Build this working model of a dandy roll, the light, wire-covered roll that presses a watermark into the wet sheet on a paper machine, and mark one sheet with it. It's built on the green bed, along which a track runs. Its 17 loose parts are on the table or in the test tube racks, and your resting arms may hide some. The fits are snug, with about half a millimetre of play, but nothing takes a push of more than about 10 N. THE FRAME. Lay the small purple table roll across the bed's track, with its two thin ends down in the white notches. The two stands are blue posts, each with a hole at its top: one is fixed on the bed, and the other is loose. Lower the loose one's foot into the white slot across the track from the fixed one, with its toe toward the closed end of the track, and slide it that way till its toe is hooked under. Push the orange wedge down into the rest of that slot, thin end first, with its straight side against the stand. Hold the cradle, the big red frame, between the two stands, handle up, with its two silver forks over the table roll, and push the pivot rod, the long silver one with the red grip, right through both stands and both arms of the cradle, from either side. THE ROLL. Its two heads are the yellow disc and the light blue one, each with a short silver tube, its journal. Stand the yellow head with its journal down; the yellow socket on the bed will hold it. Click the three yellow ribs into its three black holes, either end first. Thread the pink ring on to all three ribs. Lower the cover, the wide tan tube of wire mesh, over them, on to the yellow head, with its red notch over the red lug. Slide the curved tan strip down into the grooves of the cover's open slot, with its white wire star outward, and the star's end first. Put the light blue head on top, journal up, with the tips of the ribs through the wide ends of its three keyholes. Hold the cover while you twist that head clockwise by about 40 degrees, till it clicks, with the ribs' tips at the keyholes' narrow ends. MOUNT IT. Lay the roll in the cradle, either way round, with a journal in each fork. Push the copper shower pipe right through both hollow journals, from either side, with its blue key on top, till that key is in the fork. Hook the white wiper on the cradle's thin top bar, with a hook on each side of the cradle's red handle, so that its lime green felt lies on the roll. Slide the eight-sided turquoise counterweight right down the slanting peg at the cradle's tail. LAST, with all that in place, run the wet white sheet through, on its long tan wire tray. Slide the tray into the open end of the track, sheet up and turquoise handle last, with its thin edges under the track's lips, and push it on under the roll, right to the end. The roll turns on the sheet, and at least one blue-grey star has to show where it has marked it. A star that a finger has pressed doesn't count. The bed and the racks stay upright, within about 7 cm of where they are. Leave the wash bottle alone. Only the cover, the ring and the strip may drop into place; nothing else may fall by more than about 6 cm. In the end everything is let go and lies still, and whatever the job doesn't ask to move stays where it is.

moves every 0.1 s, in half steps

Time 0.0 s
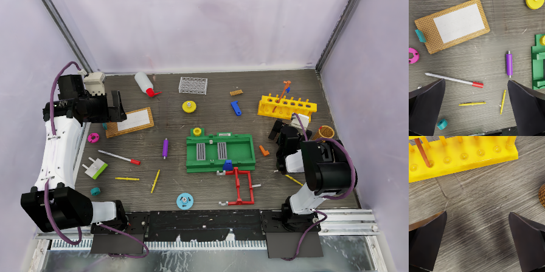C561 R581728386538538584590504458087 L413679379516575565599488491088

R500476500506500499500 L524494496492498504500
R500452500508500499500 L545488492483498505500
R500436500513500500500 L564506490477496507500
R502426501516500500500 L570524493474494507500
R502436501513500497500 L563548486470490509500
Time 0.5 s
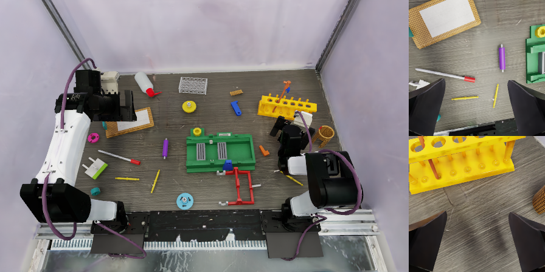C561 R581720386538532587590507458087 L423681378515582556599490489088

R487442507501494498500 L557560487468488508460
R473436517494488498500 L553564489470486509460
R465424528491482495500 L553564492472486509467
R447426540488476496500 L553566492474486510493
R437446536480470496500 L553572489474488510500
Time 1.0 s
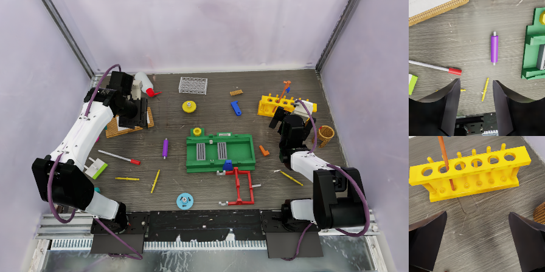C561 R576708390532533589593506464087 L435694376509591540600493494045

R433464535474468494500 L550574489474488510500
R430472536471468494460 L548578488475488508500
R426478538471466494460 L547582489475490508500
R428486535471468494471 L543578491478490508500
R424490536471464494500 L539574496482492506500
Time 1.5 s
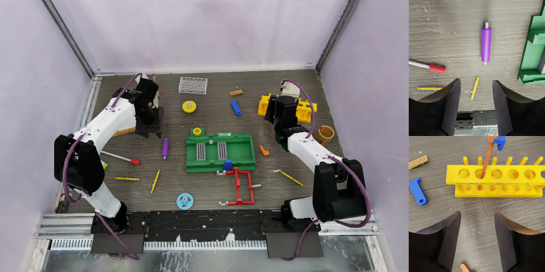C561 R564702398516546587598501481048 L445708374503597523600497497045

R420488541471462494500 L536572501487492507500
R431488537477468497500 L529556503492494504500
R427492536477466497500 L522550505496494505500
R424498536475464495500 L516544505497496503500
R430496536478468495500 L512536507
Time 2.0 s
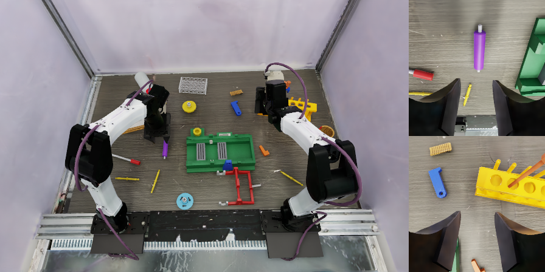C561 R553702406501559581600498500048 L449718374501598517600499500045

R426500540480466496500 L509526505
R423508538477464497500 L506516502
R431506537480468496500 L504508501
R427518539481466498500 L503506500
R430530533481468498500 L503506500
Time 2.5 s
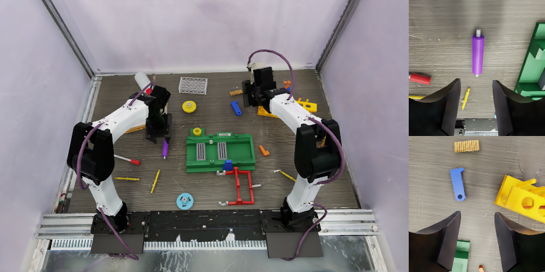C561 R541705414489569571598498518048 L450720375501598518600499500045

R430538539481468498500 L503506497
R437544536484472497500 L501506498
R448542530488476498500 L498504499
R460536521493482499500
R466524519497484500500
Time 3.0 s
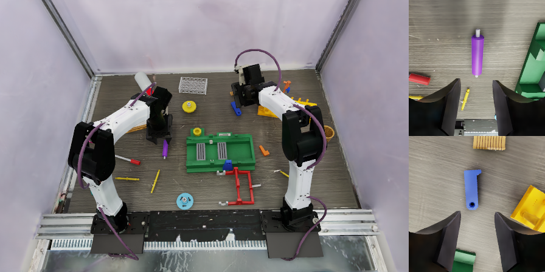C561 R534717419482577561595499530048 L450721374500598517600500501045

R471512520502488501500
R474506520503490503500
R476502520506492502500
R477498522507492503500
R475496524509494502500
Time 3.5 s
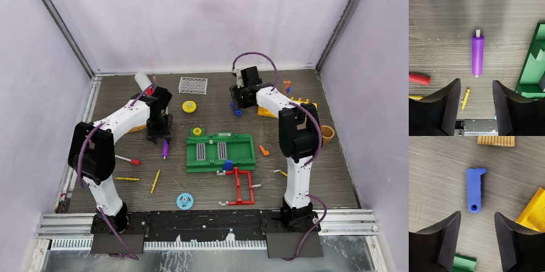C561 R532722419480579558595500532048 L450721374500598517600500501045

R475498524509494502500
R477500522509494502500
R480494522509494502500
R481488520509494502500
R482484519509494502500
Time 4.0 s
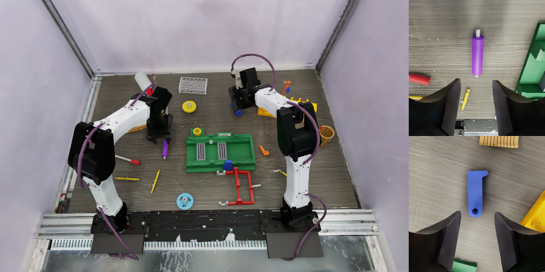C561 R532724420480579558594500533048 L450721374500598517600500501045

R482484519509494502500
R482484519509496502500
R482484519507496503500
R483486517506496502500
R487488513506496502500
R495492506
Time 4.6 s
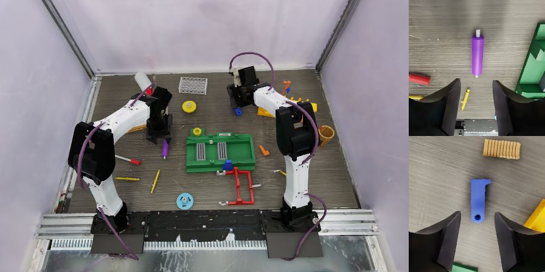C561 R529722422478577560594500535048 L450721374500598517600500501045

hold
hold
R503500497
R503502497
R503502497
R503500497
R503502497
R503502497
R503502497
R503502497
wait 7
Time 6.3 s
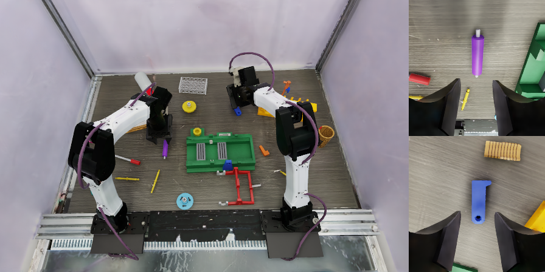C561 R529722422477577560594500535048 L450721374500598517600500501045

hold
L500516500
L500532500
L500548500
L499560502
L501548506
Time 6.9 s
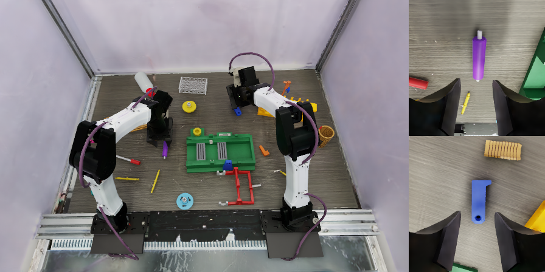C561 R529722422477577560594500535048 L449726373499599516600501501045

L502540510
L506534512
L504528511
L502532507
L501530506
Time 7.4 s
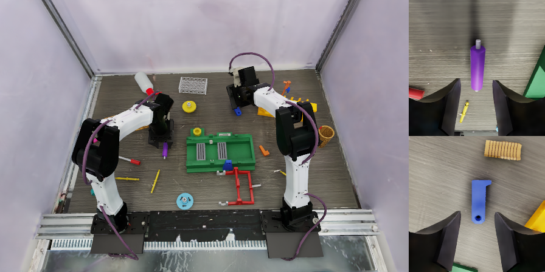C561 R529722422477577560594500535048 L450730375499599517600501501045

L501530506
L499530504
L499530504
L499532504
L499526504
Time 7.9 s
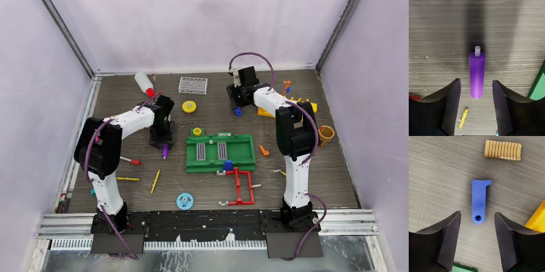C561 R529722422477577560594500535048 L450733375499599517600501501045

L499520504
L497514503
L499512502
L497512500
L497512500
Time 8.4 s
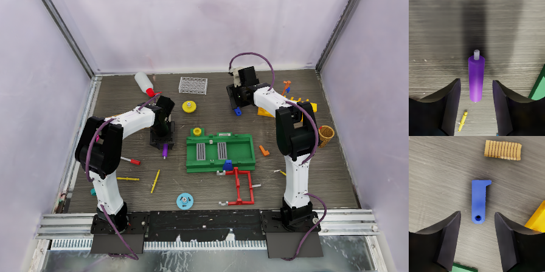C561 R529722422477577560594500535048 L450734375500598518600500501045

L497512500
L497508500
L499504502
hold
hold
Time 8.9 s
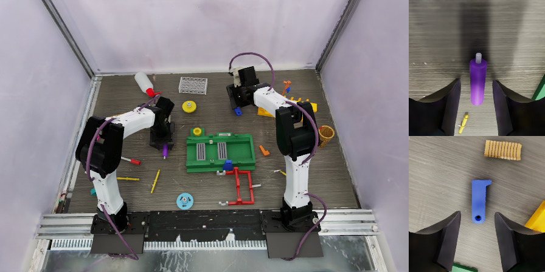C561 R529722422477577560594500535048 L450736376499598518600500501045

L501500498500500500463
L501500498500500500463
L501500498500500500474
L501498498500500500489
L501498498500500500489
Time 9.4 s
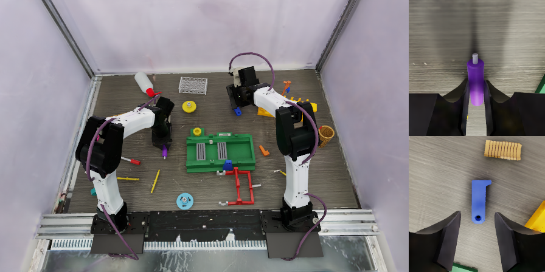C561 R529722422477577560594500535048 L450736376500598518600500500020

L501498498500500500489
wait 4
R506486474506500502500 L498484499504500498490
R513472449513500506500 L498470499508500496490
R518458427522500508500 L500456500511502496490
R515434437532500511500 L514438499511502496490
R511426452538500513500 L530420504512502494490
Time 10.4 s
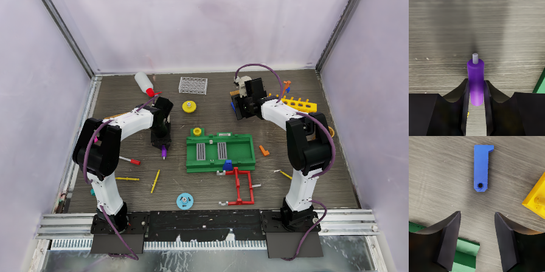C561 R534719407477574563594499535048 L450733375500598519600500500020

R508432455538500513500 L541410500508502496490
R500456477530500511500 L539424503508500496490
R501460473527500511500 L551430500507498498490
R502460468527500511500 L559438494504496498490
R507458447527500511500 L574436491503496500490
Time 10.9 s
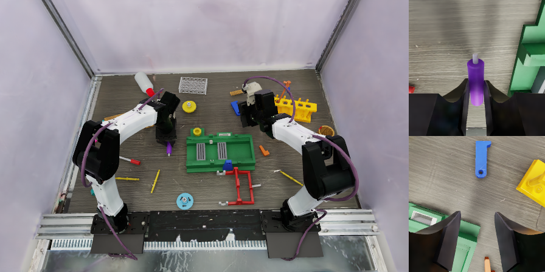C561 R537712396474563573594498535048 L458724374502598521600498498020

R502458466522500510500 L562448496504496498490
R500450469526500513500 L560464492502494501490
R501456464526500513500 L557480487496490505490
R506466438524500512500 L573480487496492505490
R501468457518498509500 L560482492497494503490
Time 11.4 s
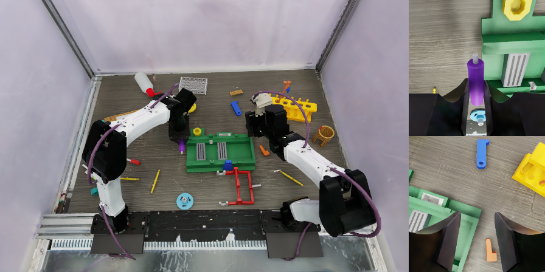C561 R540705384471551581594498534048 L472718373504598521600497497020

R500458462522498510500 L559482491500492503490
R501462457521498509500 L559486491499490504490
R508472437520498511500 L574486491499492504490
R502474453517498508500 L563488492500494503490
R502472453514498509500 L557494490497494503490
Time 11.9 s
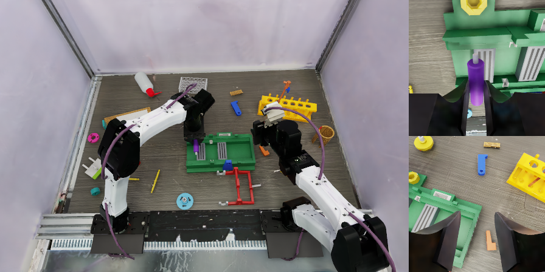C561 R543695374468534589594498534048 L485718371504598520600496498020

R504484447509498508500 L552498490499492504490
R511490429509498508500 L563500495500492503490
R508490445508500506500 L553502492500494503490
R506490451506500505500 L539506490
R504502457500500503500 L522506495500494503490
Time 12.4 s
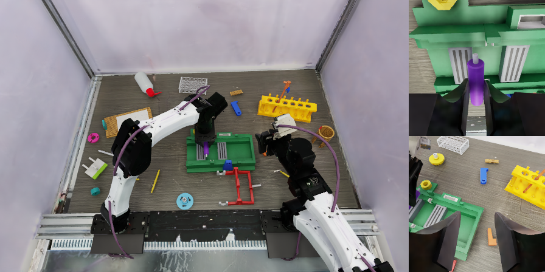C561 R545687363466519592593498536048 L494720370503598519600497500020

R507514457496500502500 L520504501503494503490
R510508459499502502500 L521506499
R510506469 L523502500
R505514478494502501500 L522500502
R504520488490502500500 L518496507
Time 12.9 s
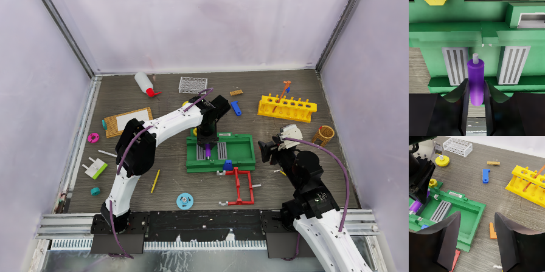C561 R546685355464514592593498536048 L496722368501599517600498501020

R504518495492504501500 L515500507
R502516501491504498500 L515504507
R501514506493504499500 L515510507
R499512507493502499500 L515514507
R499510507494502501500 L513516506
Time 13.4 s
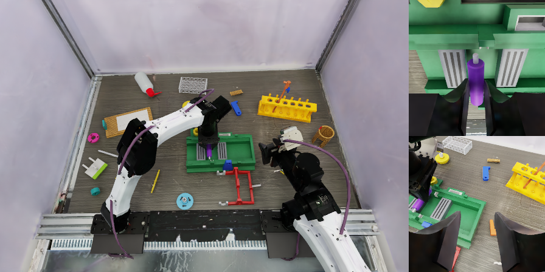C561 R546686354464515592593498536048 L497723369502598518600498502020

R499510507494502501500 L510512503
R498510506 L509510502
R501508506 L506508502
R501502506 L506508502
L504506501
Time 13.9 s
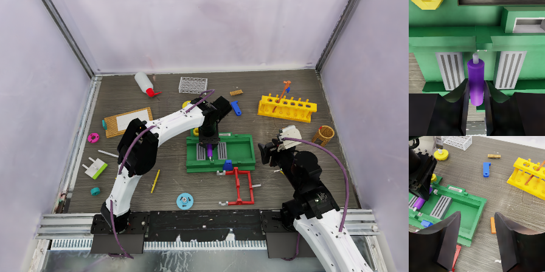C561 R546688354465518592593499536048 L498724369502598518600497502020

R500496503 L504506501
R500494500 L504504501
R500494500 L503504500
R502494501
R500494500
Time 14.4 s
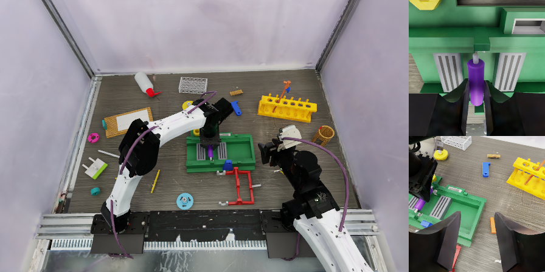C561 R546688354465518592594500535048 L498725369501598520600499502020

R500494500
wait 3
L503504500497502500490
L506510499
L506510499
L508510499499504502490
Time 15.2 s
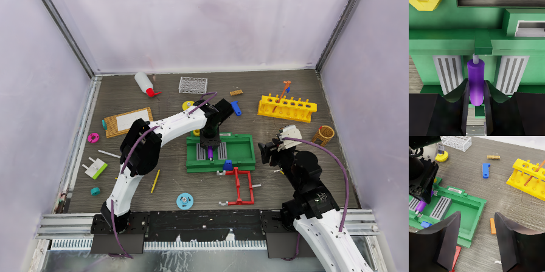C561 R546687354465517592594499535048 L498727369500598519600500502020

L513508500500506500490
L512502502501506498490
L510500503501506498490
L509494505
L506494505
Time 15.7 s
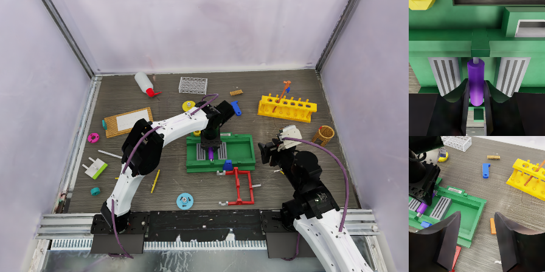C561 R546687354465517592594499535048 L499729368499598518600501501020

L506494505
L506492505
L506494505
L507494503
L506494502
L504496501
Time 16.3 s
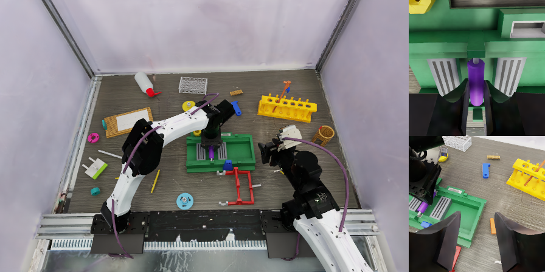C561 R546687354465517592594499535048 L499728369500598519600500500020

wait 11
L497508497
L498514499497498500490
L498518496
L498522496495498503490
L497524497495498503490
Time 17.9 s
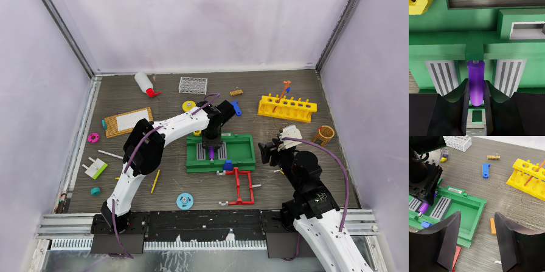C561 R546687354465517592594499535048 L500729369499598518600501499020

L498524499
L500516500
L499514502
L499514502
L499514502
L499514502
L499514502
L499514502
L499512502
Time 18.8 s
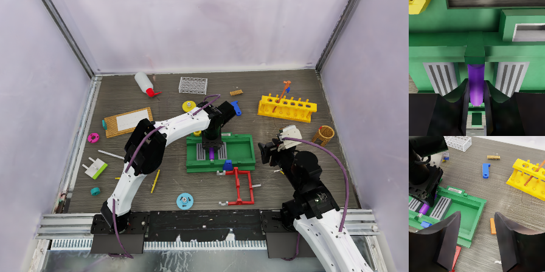C561 R546687354465517592594499535048 L499731369498599517600501500020

L497514500
L497506500
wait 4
L500492503
L503484505504500495490
L503484505504500495514
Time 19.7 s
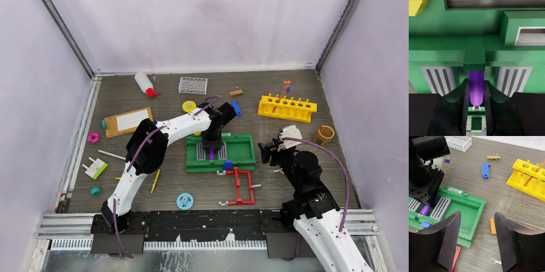C561 R546687354465517592594499535048 L499732369498599516600502500020

L503484505504500495507
L503484505504500495506
L500484503
L497486503
L497486503
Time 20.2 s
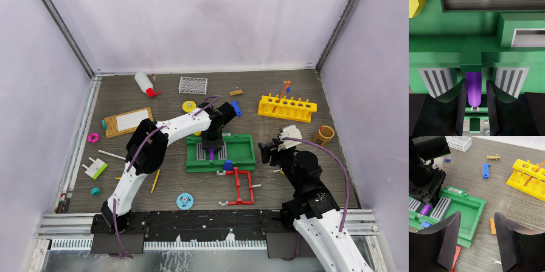C561 R546687354465517592594499535048 L500732369499599517600501500027

L496486502
L499484502
L500484500
L500484503
L500484503
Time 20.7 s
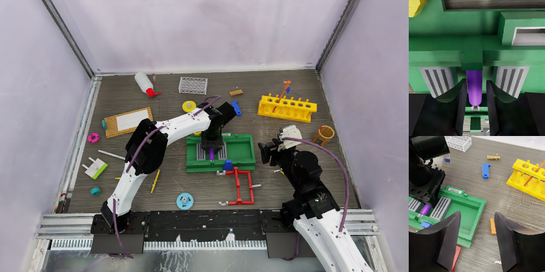C561 R546687354465517592594499535048 L500732369500598517600500500027

L499490502
L500496500
hold
L498504499
L498504499
L498504499
L498504499
L498504499
L498504499
L498504499
L498504499
L498504499
L498504499
L497504500
L497504500
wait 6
R493512528493500497500 L500488497500502500500
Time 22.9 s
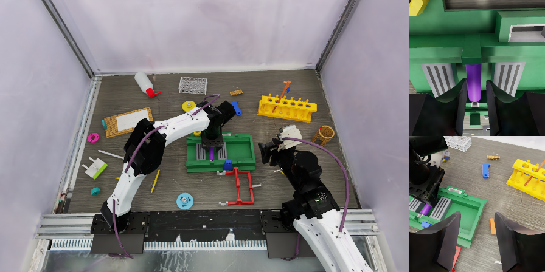C561 R546687355465517592594499535048 L500730369501598518600499500027

R486522556485500493500 L499472494503504497500
R480530579478500492500 L501458493505506497500
R477530589478500492500 L498438493508508493500
R475516591487498494500 L495418493510510490500
R473502594491498495500 L493406492513510487500
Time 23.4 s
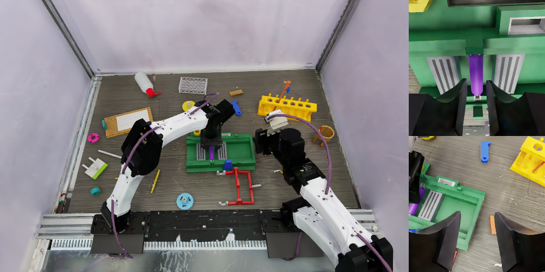C561 R543698367469540586594500534048 L499725369502598520600498498027

R480490569 L497424495512508489500
R480492569500496497500 L483426496515514491500
R482500570497496497500 L470430496518518491500
R478516585489498494500 L454422496523522490500
R481514565491498495500 L471426507523518488500
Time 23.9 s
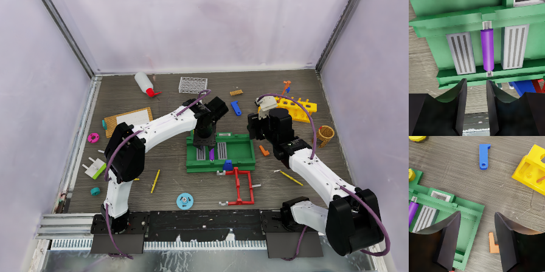C561 R540701381471550582594501534048 L493715364506597523599496489027

R482518560489496494500 L476422520529518483500
R483512566491498495500 L474428525531520481500
R477522582485498493500 L458436520531524484500
R486530556485498493500 L472442521527518486500
R489538548483498492500 L480434525529520483500
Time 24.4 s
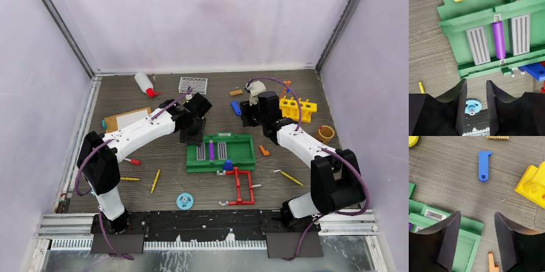C561 R536705394472557577594500534048 L485705365515593534597492478027

R491538549481498492500 L481436523529522483500
R485542570478498490500 L468440518531526484500
R490540551481498492500 L478446518525520485500
R493548541479498491500 L481436520528522481500
R493550541478498490500 L481436520529524480500
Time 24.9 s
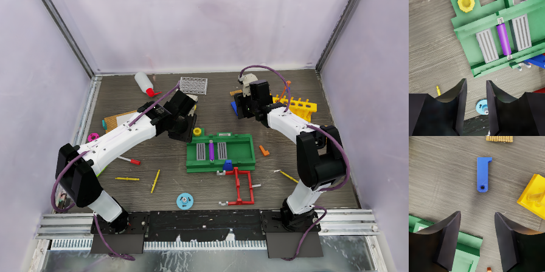C561 R533710406474565571594500534048 L477697365524588542594491466027

R489548558478498490500 L472440516529528480500
R489558561476498491500 L462426515533530478500
R493564546475498490500 L461414517540536476500
R500554526479498491500 L473426517536532478500
R499548517483498492500 L470428514536536478500
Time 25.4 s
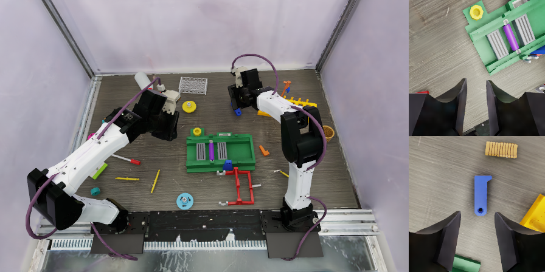C561 R529718419476573564594500534048 L465687366536578551588489454027

R501546511487498494500 L470428514538538479500
R500538510491498495500 L476440514532534482500
R502530504493500497500 L471430513536536481500
R505522494493500497500 L473422511539542480500
R507512495495500496500 L481434510534538481500
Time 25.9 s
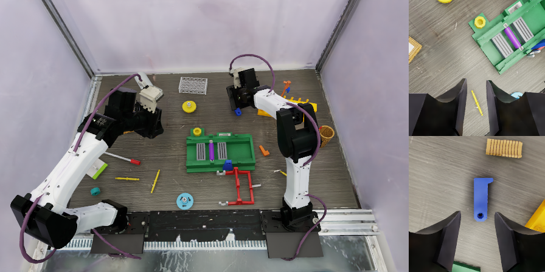C561 R529722421477575562594500534048 L454679367549567556580491441027

R504510495 L475432508535538482500
R504512495 L483436502534540484500
R505512494 L482438501534540484500
R504510495 L490448500527532486500
R503508497 L499452494526532487500
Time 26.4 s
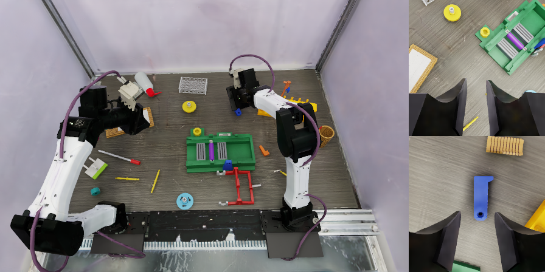C561 R529723420477576561594500535048 L446672369560556557572495430027

R501504498 L504454495523530488500
L498454496522528489500
L497452497522524489500
L503452497520524491500
L504450498520522491500
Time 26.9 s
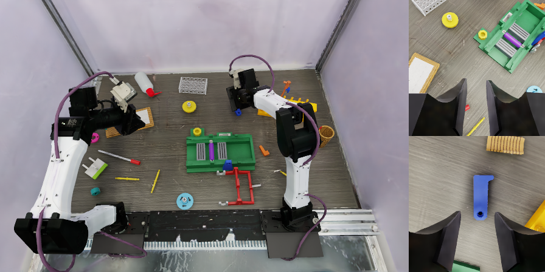C561 R529723420478577560594500535048 L443670368566551555565497424027

L503452500519520490500
L502454501519518490500
L504458501516518490500
L509462502515516491500
L512466502512514492500
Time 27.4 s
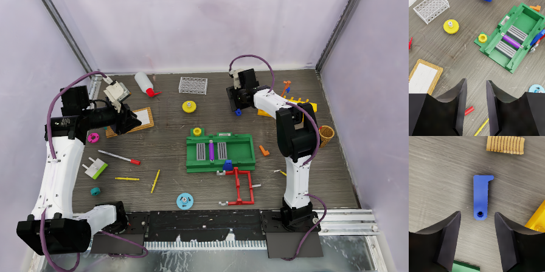C561 R529723420478577560594500535048 L441667368570547554561499421027

L513472503511512493500
L512474504508510493500
L511474506508508493500
L511474506508508493500
L509476505508508493500
